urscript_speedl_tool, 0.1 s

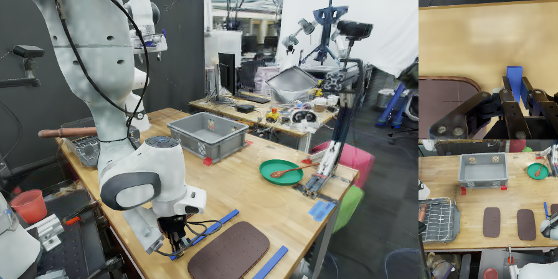R -114 526 386, -2 100 -1, -64 0 76, 18. Camera 546, -2 43 90, 100 5 0

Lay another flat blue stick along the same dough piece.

speedl(in_tool([0.000, 0.000, 0.000, 0.00, 0.00, 0.00]), a=5)
rq_move(245)
